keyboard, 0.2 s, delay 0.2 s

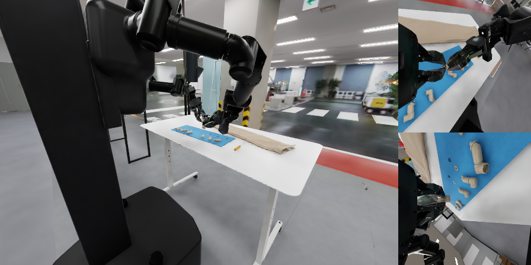R 37 280 953, -65 49 58, -72 -64 -26, 15. L 25 259 979, 40 77 -50, -92 33 -22, 11. Camera 361, 0 33 94, 100 0 0

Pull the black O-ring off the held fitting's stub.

R> x15 L> x11
